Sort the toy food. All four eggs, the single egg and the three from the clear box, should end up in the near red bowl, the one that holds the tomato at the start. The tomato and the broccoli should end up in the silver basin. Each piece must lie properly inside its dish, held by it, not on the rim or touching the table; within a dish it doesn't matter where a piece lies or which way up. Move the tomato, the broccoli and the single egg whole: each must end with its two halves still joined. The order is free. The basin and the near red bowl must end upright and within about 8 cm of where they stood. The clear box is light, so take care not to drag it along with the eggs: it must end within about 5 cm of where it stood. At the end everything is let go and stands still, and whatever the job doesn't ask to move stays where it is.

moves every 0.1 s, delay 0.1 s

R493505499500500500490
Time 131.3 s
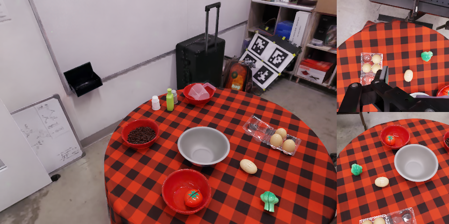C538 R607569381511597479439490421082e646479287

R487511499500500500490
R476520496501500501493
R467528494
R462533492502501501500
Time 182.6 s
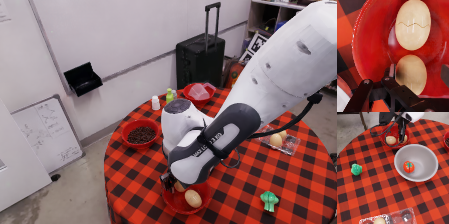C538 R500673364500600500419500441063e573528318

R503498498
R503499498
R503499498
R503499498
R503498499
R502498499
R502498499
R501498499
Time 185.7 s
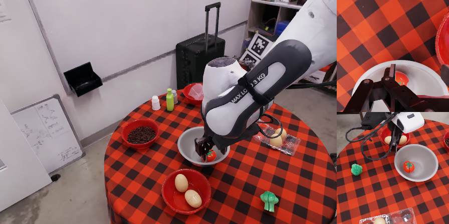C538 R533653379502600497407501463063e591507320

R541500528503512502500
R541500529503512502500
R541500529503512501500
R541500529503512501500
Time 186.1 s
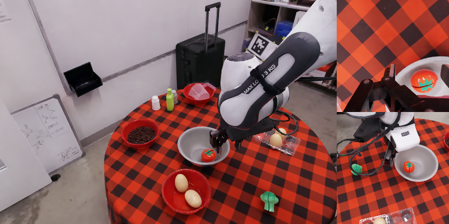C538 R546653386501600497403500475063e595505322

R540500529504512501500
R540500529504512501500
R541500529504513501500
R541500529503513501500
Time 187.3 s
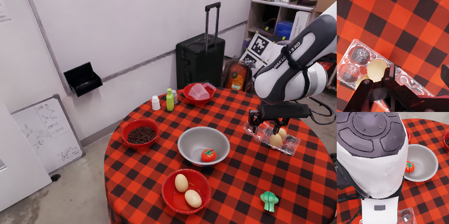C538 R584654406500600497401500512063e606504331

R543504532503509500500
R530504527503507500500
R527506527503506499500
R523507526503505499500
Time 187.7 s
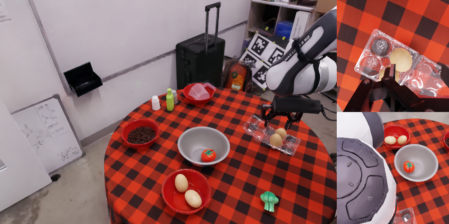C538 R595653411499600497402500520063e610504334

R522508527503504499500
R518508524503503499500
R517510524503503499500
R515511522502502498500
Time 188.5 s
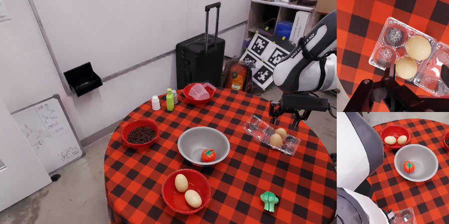C538 R604655415499600498403500526063e612506337

R512510520
R511510519502501499500
R508509518
R505508517
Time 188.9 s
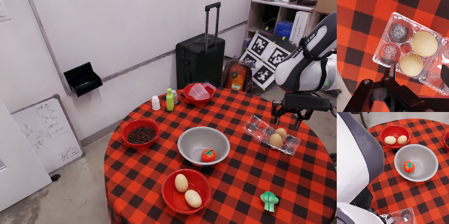C538 R606656416499600498404500527063e613507338

R503507516
R502507515
R502507514
R503507513
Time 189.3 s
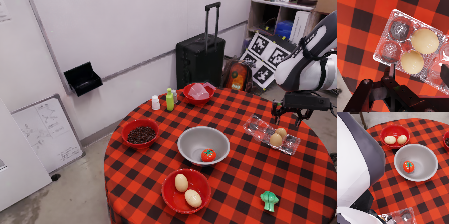C538 R606657418499600498404500527063e613508339

R503506510
R502503506
R501501503
hold
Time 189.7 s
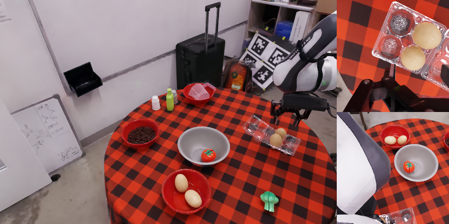C538 R607659421500600499404500527063e612510341

R500498500
R500498499
R500498498
R500498498
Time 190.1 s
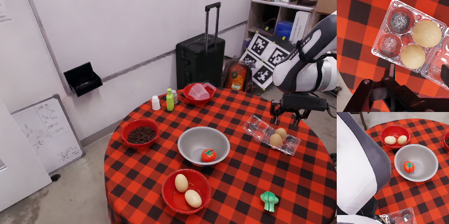C538 R607659421500600499404500527063e612510341

R500498498
R500498497
R500498497
R500498497
R500498497
R500498497
R500498498
R500498498
R500498499
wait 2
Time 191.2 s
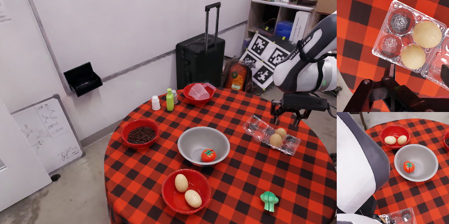C538 R607658421500600499404500527063e612509341

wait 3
R498512502
R497523504
R497534505
R496544505
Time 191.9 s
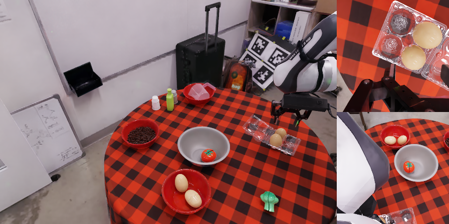C538 R607659420500600499404500527063e612510341

R496544506
R497541507
R497531508
R497521509
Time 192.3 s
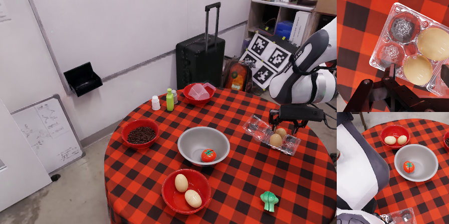C538 R607670418502600499404502527063e609516345

R497514510
R496510509
R496508509
R496508508
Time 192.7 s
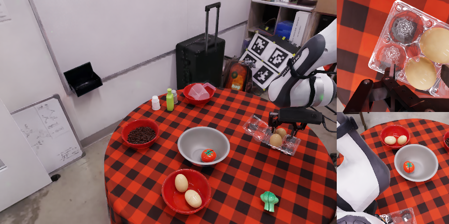C538 R608671419502600500404502527063e609518346

R496509508
R497508507
R498507505500500501460
R499505503500500500460
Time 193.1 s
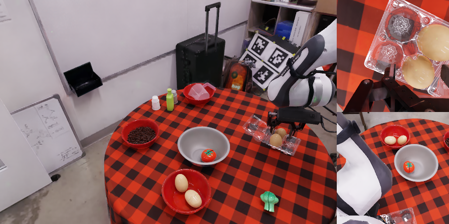C538 R607672420500600499404500527061e610519347

R499502501500500500460
R499499500500500500460
R499498499500500500460
R500498498500500500460
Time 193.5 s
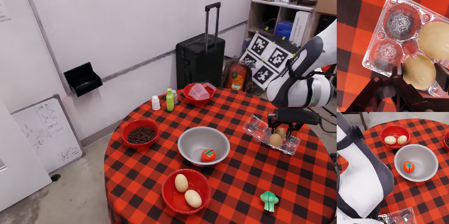C538 R606673421500600500404500527045e610520348

R500499498500500500460
R500499498
R500499498
R500498498
R500498498
R502492496
R503486495
R503472494
R503458494
R500447492500501499490
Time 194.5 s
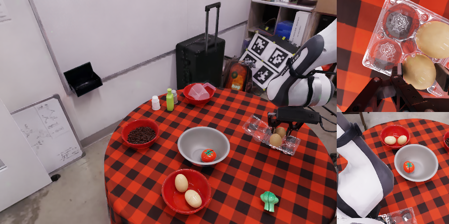C538 R606670422499600501404499528045e611517346

R497442487
R489444480498503498490
R484448474497505498490
R488463475497505498490
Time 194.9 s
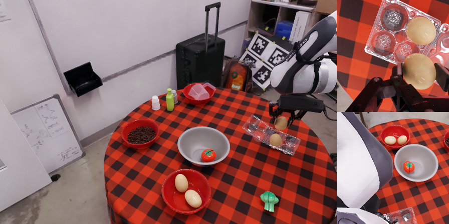C538 R603656422498600503404498528045e611509340

R495477479496503498490
R503488484496503498490
R508494488497502498490
R509496491497502497490
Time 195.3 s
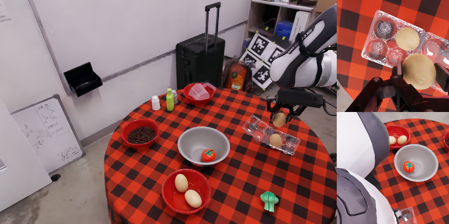C538 R600651419498600502404497529045e611504335

R507495492497502498490
R504495493498502498490
R501495495
R499496497
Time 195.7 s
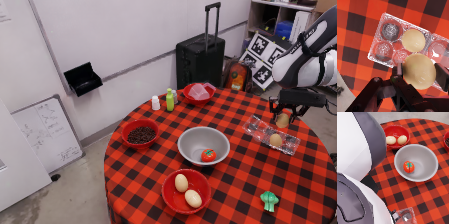C538 R602650417500600500405500531045e611504335

R499498498
hold
hold
R501502501
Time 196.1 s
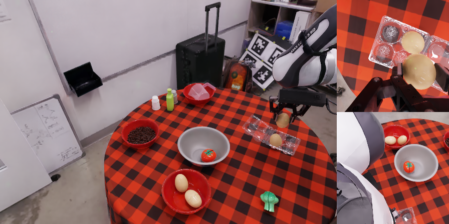C538 R601650416500600500405500531045e611503334

R501501501
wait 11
R493499497
R486497492500501500490
R474496485500503500490
R464495478500505500490
R458494473500506500490
R457493471500507500490
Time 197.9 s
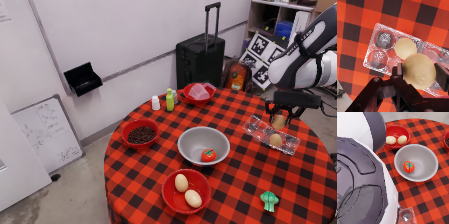C538 R593650412500600499406501534045e608503331

R459493471501507500490
R462493472501508500490
R463493472501509500490
R464494473501509500490
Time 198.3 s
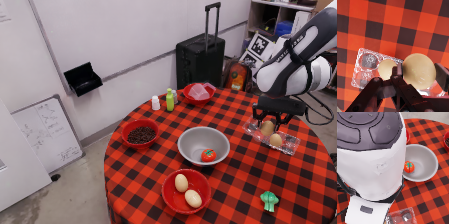C538 R582649405500600498408501539045e604502327

R463494474502509500490
R463494474502509500490
R462494474502510501490
R462495474502510501490
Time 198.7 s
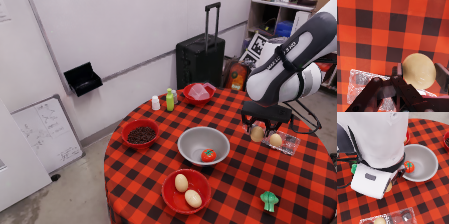C538 R570649397501600498411502545045e600501322

R462495474502510501490
R462495475502511501490
R461495475502511501490
R461495475501511501490
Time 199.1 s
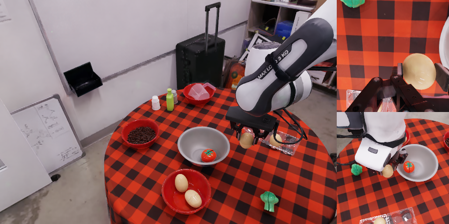C538 R557648388501600499416502554045e596501317

R460495476501511501490
R459495477501511501490
R458496478501511501490
R457497477501511501490
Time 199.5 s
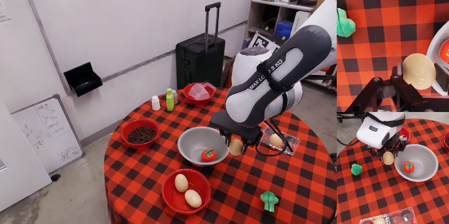C538 R546647380501600500421501561045e592501312

R457498477500511501490
R457500477500511500490
R457501478499511500490
R457502478499511500490
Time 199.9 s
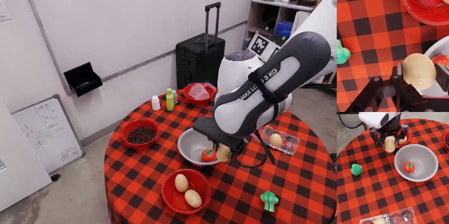C538 R534646373500600501427499568045e589501307

R456503478499511500490
R456503478499511499490
R456503478499511499490
R455503478499510499490
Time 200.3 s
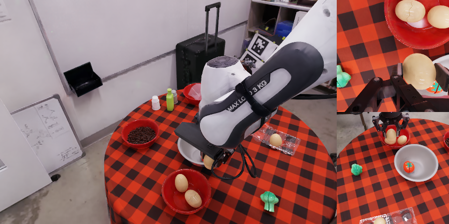C538 R523645365500600501433499574045e585503303

R455505478499510500490
R454507478499509500490
R455513480499509500490
R455517480499509499490
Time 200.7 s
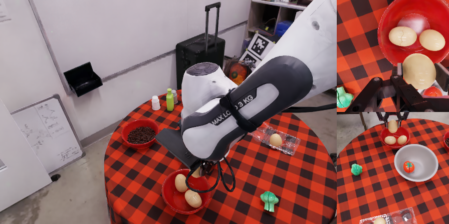C538 R511646358500600501438499579045e581507299

R458526483499509499490
R460533484499508500490
R468542489499507500490
R475545492499506500490
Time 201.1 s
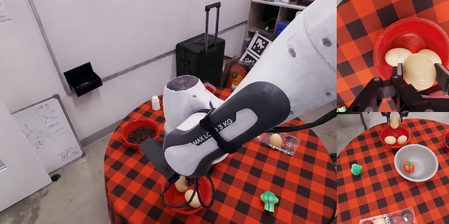C538 R502652353501600501443500582045e575513297

R481538496499505501490
R484534500499504501490
R486528502499503502490
R487525502499503503490
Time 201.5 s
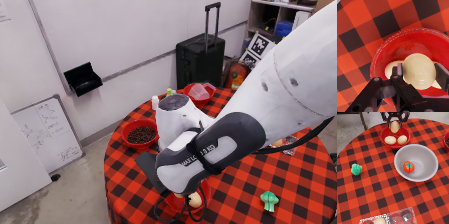C538 R501662353503600501445501584045e570521297

R488522502499503504490
R488520502499502504490
R489516501499502503490
R489514500499502503490
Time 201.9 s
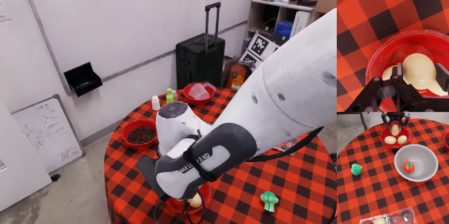C538 R501667353503600501446501584045e568524298

R489513499499502504490
R490514499499502504490
R491513499499501504490
R491511499499501503490
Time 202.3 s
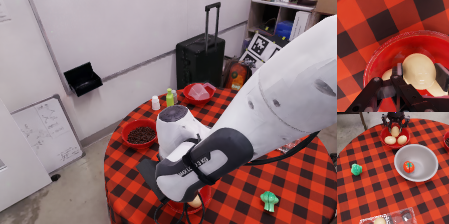C538 R501669353503600501446501584045e568526298

R491510499499501503490
R490508499499501503490
R490507499498501504490
R490506499498501504518
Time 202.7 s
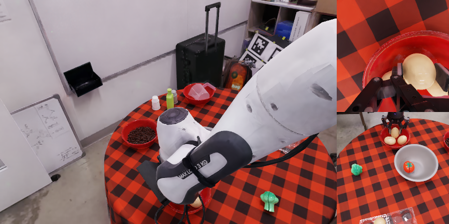C538 R501670353503600501446501584045e567527298

R490505499499501504518
R490505500499501503518
R490505499499501503513
R492505499499500503505
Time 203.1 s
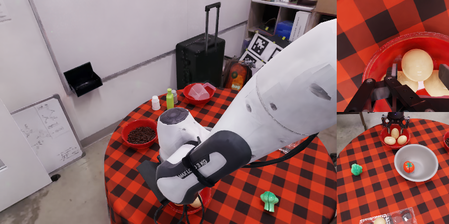C538 R500671353502600501447500585063e567527299

R494504500
R497503501
hold
hold
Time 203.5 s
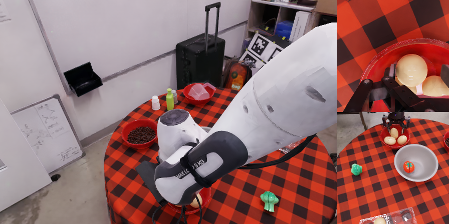C538 R499672353500600500447500585063e567528300

hold
hold
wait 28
R502491499
R503483497
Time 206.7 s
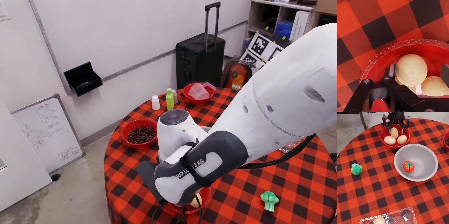C538 R498672353500600500447500585063e567528300

R506470500
R509460502
R520460510
R530463516
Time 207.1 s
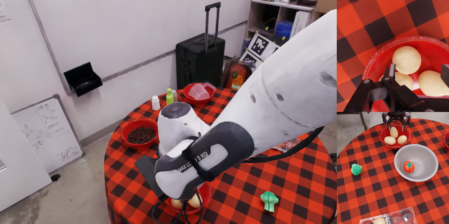C538 R499663354498600501447498585063e570522299

R540473520499500497500
R545481523498499497500
R547489523498499497500
R547493523498499498500
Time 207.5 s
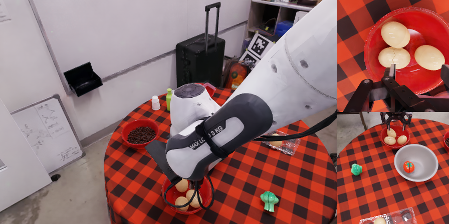C538 R509657360499600501448499585063e575515300

R547495524
R545496525
R543496525
R542497525
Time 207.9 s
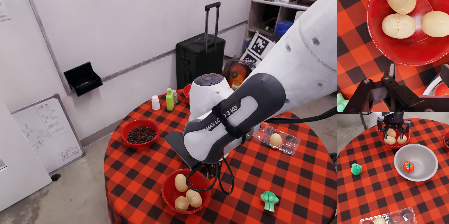C538 R523656367501600500448501585063e579511304

R542497525
R541497525
R541497526
R541497526
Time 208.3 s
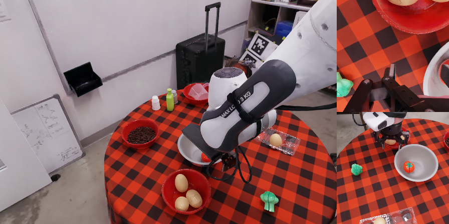C538 R536656374501600500447501585063e583508308

R540497526
R540497526
R540497526
R540497526
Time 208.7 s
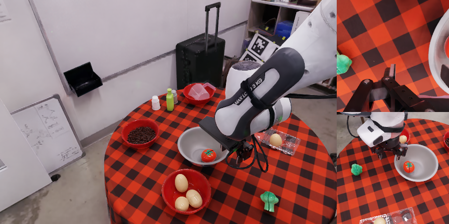C538 R549656382501600499447501585063e587506313

R540498527
R540498527
R540498527
R540498528
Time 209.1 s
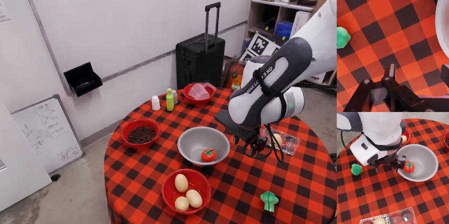C538 R560656388501600499447501585063e590505317

R540498528
R540498528
R540498528
R540498528
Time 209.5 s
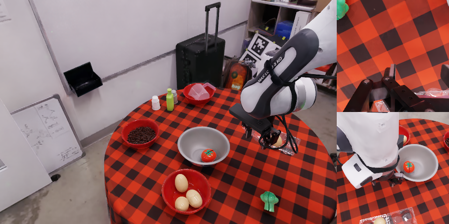C538 R572655395501600499447501585063e594505321

R540498528
R540499528
R527499522
R524500521
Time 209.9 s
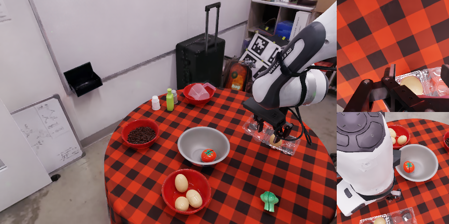C538 R586655402501600499447501585063e599504326

R521501520
R520501521
R515501519
R513503518
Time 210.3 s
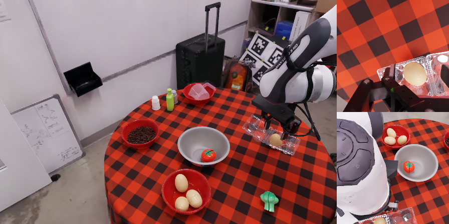C538 R592655405501600499447501585063e601505329

R510505517
R509506517
R509507517
R508508517
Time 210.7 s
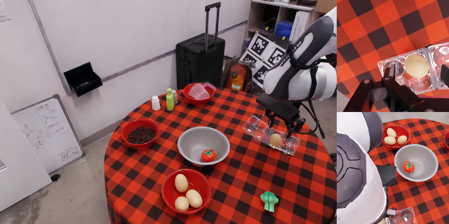C538 R596655407500600499447501585063e603505330

R507509517
R507510517
R506511516
R504510515
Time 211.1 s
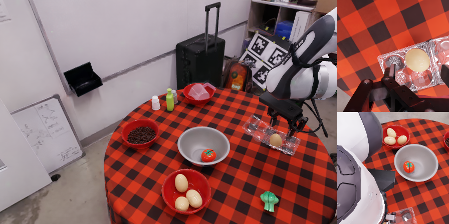C538 R598655408500600499447501585063e604505331

R501510513
R499509512
R497508512
R497508512
